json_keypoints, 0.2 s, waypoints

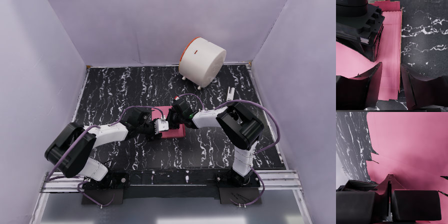R 283 40 16, 32 62 -71, 2 -76 -65, 0. L 227 58 36, 13 -77 -62, -99 -8 -11, 41. Camera -127 16 856, 51 0 -86, -1 -100 0
{"right": {"points": [243.8, -34.5, 101.8, 282.5, 47.5, 22.6, 283.0, 32.3, 9.6]}, "left": {"points": [210.9, 150.6, 111.2, 196.7, 55.9, 32.7, 256.8, 60.6, 39.7]}}

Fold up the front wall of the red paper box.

{"right": {"points": [242.2, -34.5, 98.1, 280.2, 45.9, 16.9, 280.5, 30.4, 4.2]}, "left": {"points": [209.8, 151.0, 109.4, 193.8, 56.4, 31.3, 253.5, 60.2, 37.6]}}
